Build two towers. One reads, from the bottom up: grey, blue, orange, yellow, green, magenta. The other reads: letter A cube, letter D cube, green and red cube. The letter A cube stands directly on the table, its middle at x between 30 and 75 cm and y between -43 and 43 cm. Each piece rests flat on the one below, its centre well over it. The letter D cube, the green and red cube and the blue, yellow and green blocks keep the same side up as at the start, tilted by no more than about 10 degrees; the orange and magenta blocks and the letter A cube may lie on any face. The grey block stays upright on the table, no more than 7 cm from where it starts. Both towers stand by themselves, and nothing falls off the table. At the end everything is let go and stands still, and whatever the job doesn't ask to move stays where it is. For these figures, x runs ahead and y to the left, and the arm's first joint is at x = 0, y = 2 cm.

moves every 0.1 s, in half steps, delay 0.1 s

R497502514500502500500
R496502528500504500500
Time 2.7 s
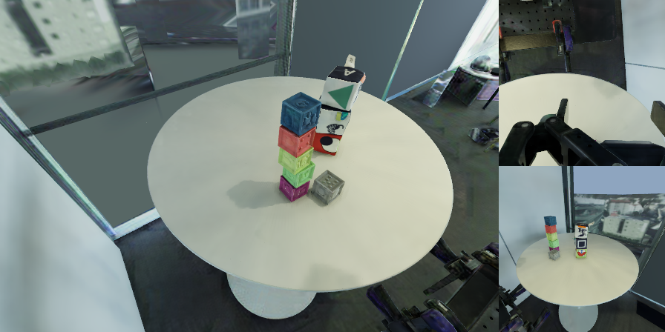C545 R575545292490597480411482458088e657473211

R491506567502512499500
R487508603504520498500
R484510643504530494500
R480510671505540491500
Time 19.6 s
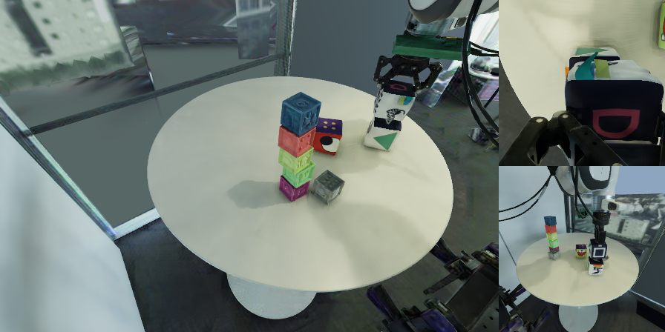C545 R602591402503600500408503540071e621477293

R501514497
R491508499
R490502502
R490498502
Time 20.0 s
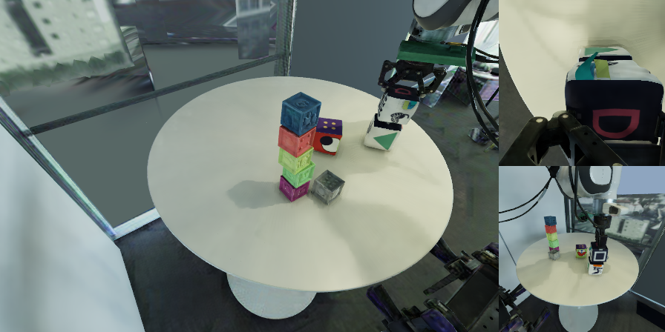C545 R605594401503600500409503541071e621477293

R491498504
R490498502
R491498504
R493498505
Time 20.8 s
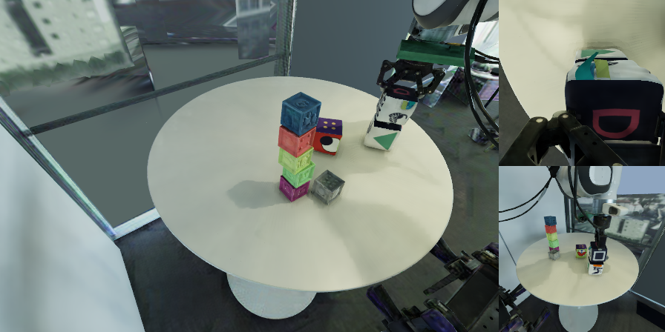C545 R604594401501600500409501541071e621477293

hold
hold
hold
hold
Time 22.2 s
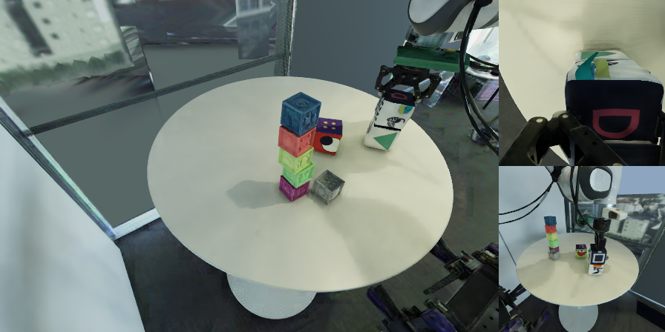C545 R604597401501600499409502541071e621478295

R499504503503504501517
R499508503503504501517
R500508500502504499517
R502508499502502499512
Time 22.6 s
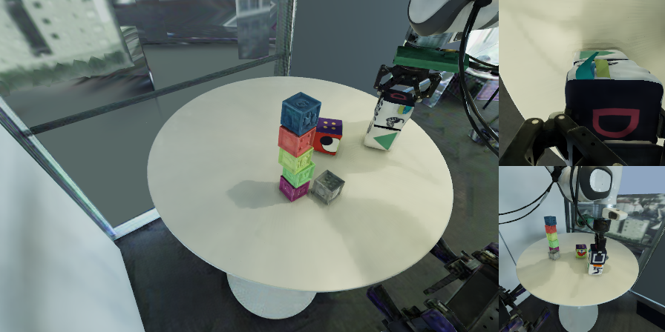C545 R603598401501600499409501541076e621478295

R502506499
hold
R501488497
R502472495
R501450493
R503428492
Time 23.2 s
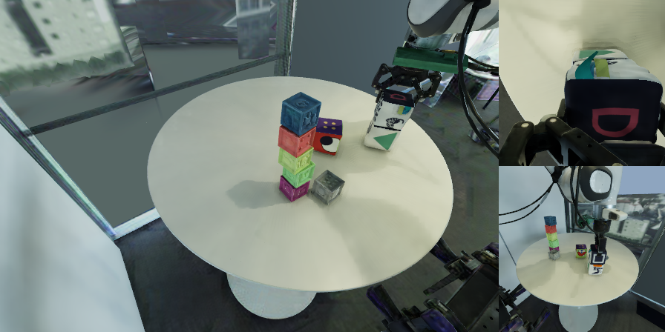C545 R603598401500600500409501541088e621478295

R491414478
R478406464
R442430433497498499500
R408456408497494497500
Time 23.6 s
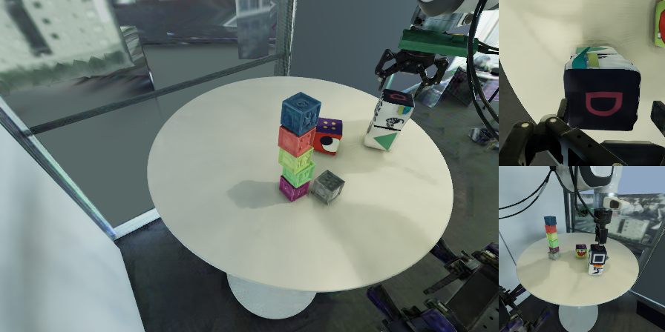C545 R601588401499600501409499541088e622475291

R375490403498490496500
R358514408498488494500
R354526457500488494500
R359534505501488493500
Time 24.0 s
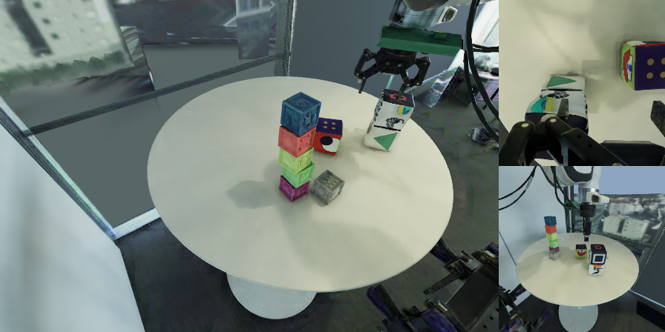C545 R581585390498600499406499534088e618473286

R384560540502490495500
R404586562502492495500
R440606558501494493500
R464614548503496492500
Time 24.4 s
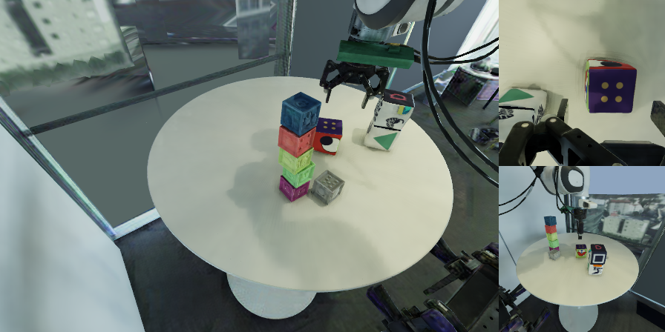C545 R562592391498600499404498528088e611478292

R482592534503498492500
R492566523504500494500
R496530517504502494500
R498506512504502494500
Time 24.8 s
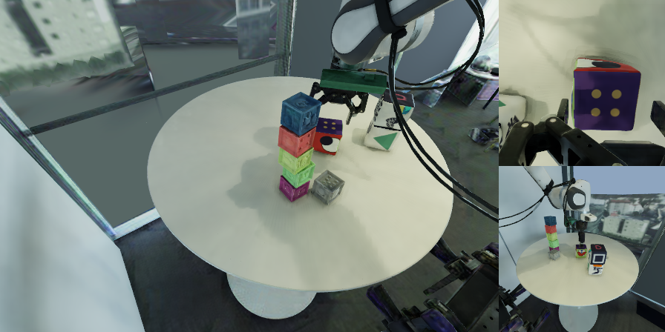C545 R559607395499600498404499526088e607487300

R499494509504502494500
R500492506504502494500
R502494504504502494500
R503496501502502495500
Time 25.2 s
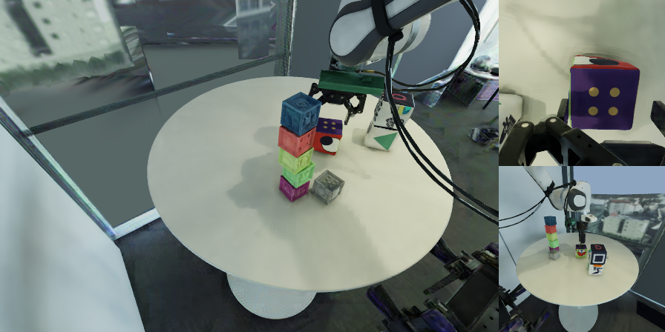C545 R558608396499600499404499526088e607488301

hold
hold
R504498500
R504498500
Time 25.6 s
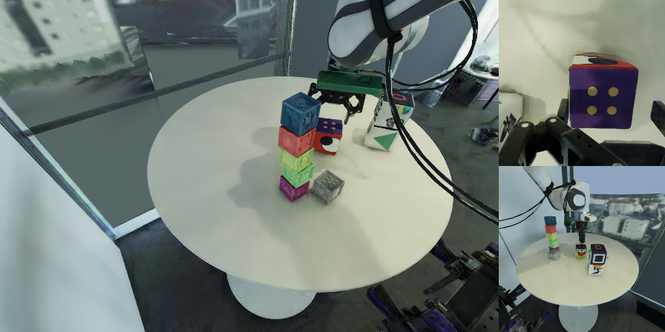C545 R558607396500600500404500527088e606488300

R504500500
hold
hold
hold
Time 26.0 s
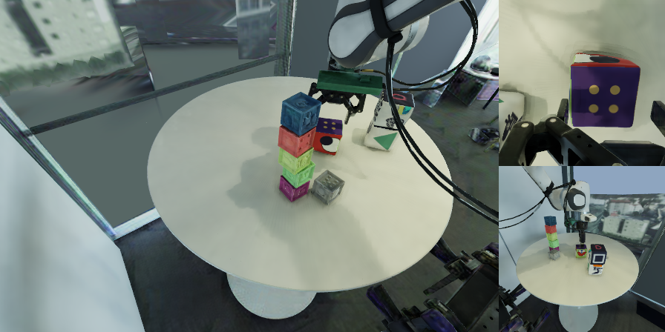C545 R559607397501600500404501527088e606488300

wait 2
R503510497500502500500
R505520496500506500500
R505536496
R502548495
R501556497
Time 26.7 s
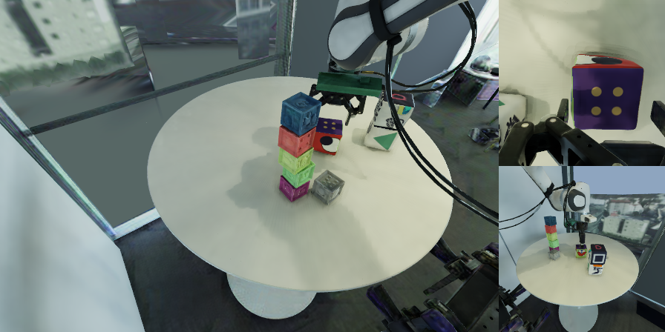C545 R559608396501600499404501529088e606488301

R498560501
R496552502
R497542503
R497528503503500503460
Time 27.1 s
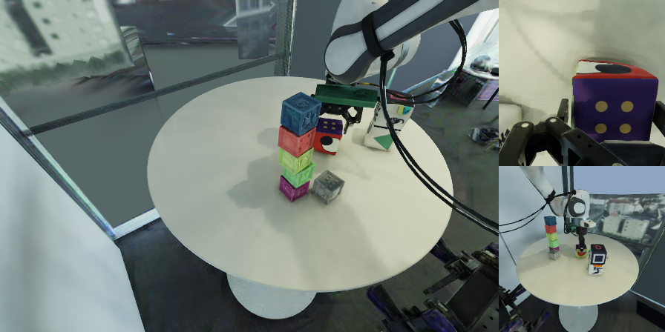C545 R560616396502600498404502529088e605491303

R497516503503500503460
R495508504503500503460
R495506504503500503460
R495506504503500503460
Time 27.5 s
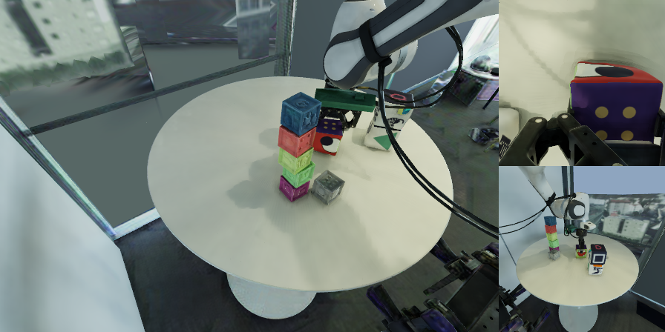C545 R560618396502600498404502529072e604492304

R497506503503500503460
R498506501503500501460
R499506498
R501490497
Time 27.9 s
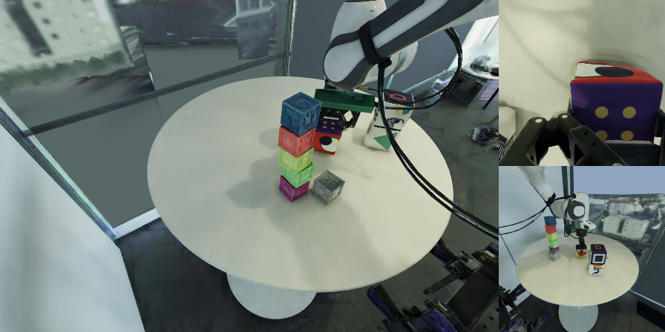C545 R559619396501600500404501529072e604492304

R501474497
R501438497500502500490
R503400497
R511352495498506501490
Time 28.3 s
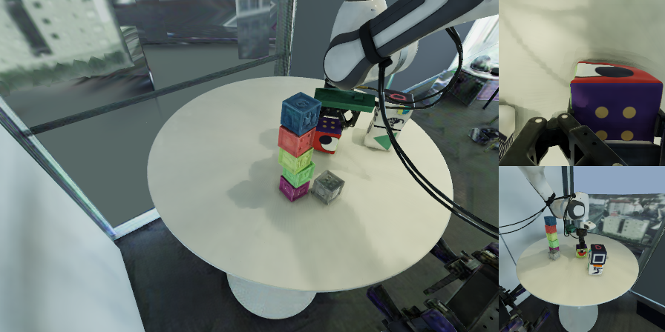C545 R559617397501600501404501529072e604491303

R520316492496508500490
R537298489496510500490
R549296488496512500490
R575316488496512500490
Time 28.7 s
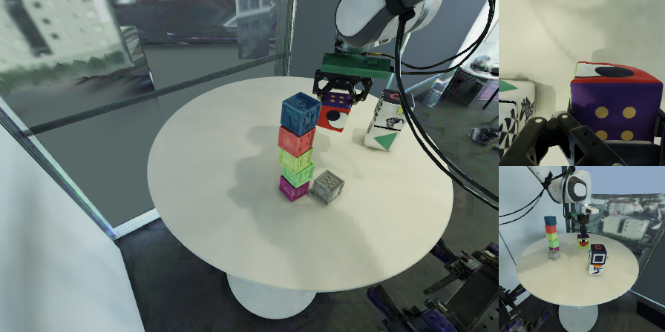C545 R561594399501600502405501532072e608483296

R596338490494514502490
R626380495494512502490
R649414499493512503490
R657450497493508503490
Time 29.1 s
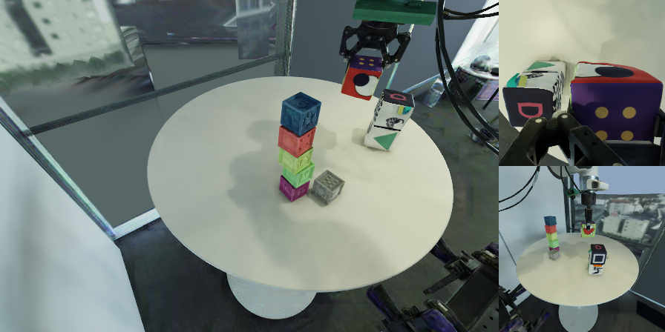C545 R576571400502600503408501539072e615475289

R655476492493504503490
R622506486493500505490
R590526482495498504490
R549532482495498504490
